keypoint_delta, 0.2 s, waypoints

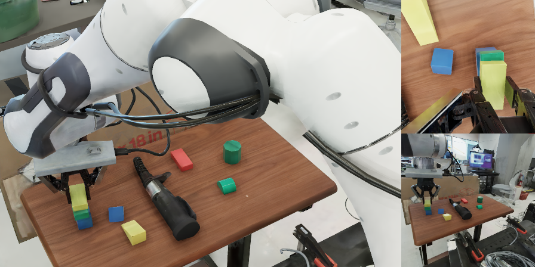R -241 776 783, 0 100 -1, -96 0 -27, 29. Camera 839, 0 62 78, 100 0 0

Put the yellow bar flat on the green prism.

R509475506473499492527499507
